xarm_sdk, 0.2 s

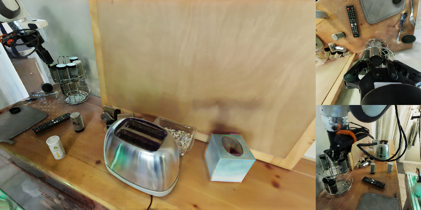R 505 230 225, 20 -18 -96, 28 95 -11, 44. Camera 81 -555 536, 74 34 -57, 45 -89 5
arm.set_servo_cartesian([504.5, 229.6, 225.3, -173.2, 13.7, 165.1])
arm.set_gripper_position(434)

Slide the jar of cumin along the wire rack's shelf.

arm.set_servo_cartesian([499.5, 206.7, 223.2, -172.9, 15.5, 177.3])
arm.set_gripper_position(48)
